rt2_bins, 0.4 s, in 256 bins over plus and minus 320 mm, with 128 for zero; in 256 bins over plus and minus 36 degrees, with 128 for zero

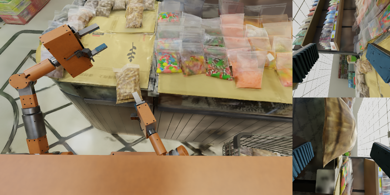R 393 49 16, 91 42 -4, 3 3 100, 88. L 512 174 263, 62 -78 10, 6 -8 -99, 73. Base. Camera 63 0 575, 53 0 -85, 1 -100 0

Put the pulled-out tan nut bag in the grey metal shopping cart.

0 137 132 129 129 128 128 0 128 128 128 128 128 128 48 128 128 128
